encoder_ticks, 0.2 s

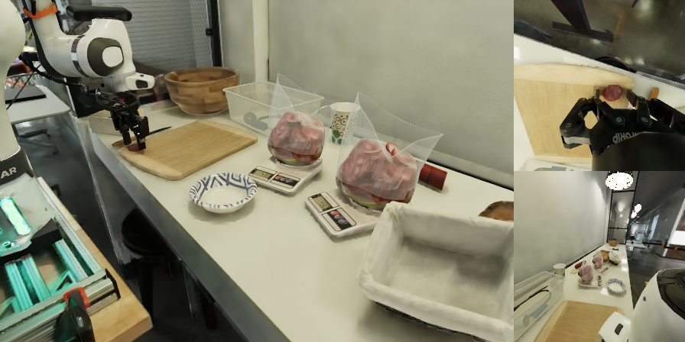R joints 45 21 -7 -148 7 168 20, 347 262 31, 0 0 -100, -20 98 0, 67. Camera 1 -667 416, 59 66 -47, 73 -68 -3
2565,2283,1968,369,2130,3964,2272,67

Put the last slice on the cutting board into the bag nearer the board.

2565,2283,1968,369,2130,3964,2272,26
